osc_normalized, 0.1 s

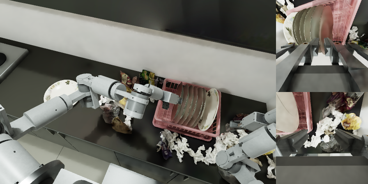R 446 -372 212, 16 0 -99, 1 -100 0, 67. L 486 -47 263, 50 -37 -79, 19 93 -31, 14. Camera 15 -10 981, 53 18 -83, 33 -94 0

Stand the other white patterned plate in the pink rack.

[0.000, 0.000, 0.000, 0.000, 0.000, 0.000, -0.84, -0.040, 0.079, 0.049, 0.037, 0.001, 0.013, 0.59]
